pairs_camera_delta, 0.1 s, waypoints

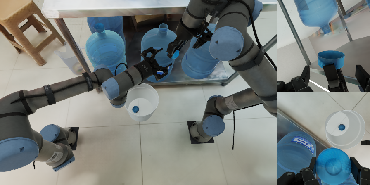R 166 -188 683, -14 41 90, -72 58 -37, 56. L 125 -162 668, 78 -50 38, -53 -85 -3, 76. Camera 1181, 0 -43 -90

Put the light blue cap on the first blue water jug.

R: position x=+0 y=+0 z=+0 rotation rx=+0.1 ry=+0.1 rz=+0.5 grip=-16 | L: position x=+12 y=-9 z=+7 rotation rx=+0.1 ry=-0.1 rz=+0.3 grip=+1
